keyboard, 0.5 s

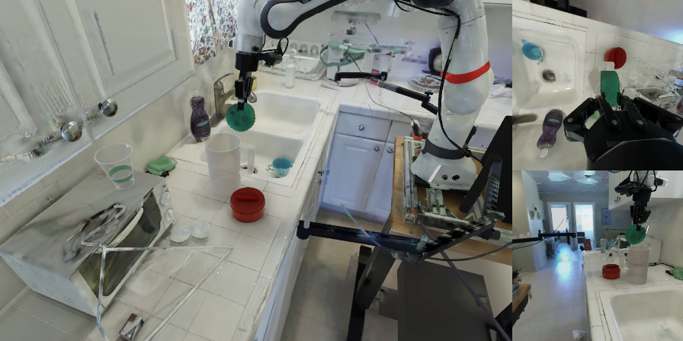R -46 459 928, -12 96 -24, -25 -26 -93, 30. Camera 780, 0 62 78, 100 0 0

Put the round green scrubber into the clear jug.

> a30 f3 s29 i8 q1 l3 x30
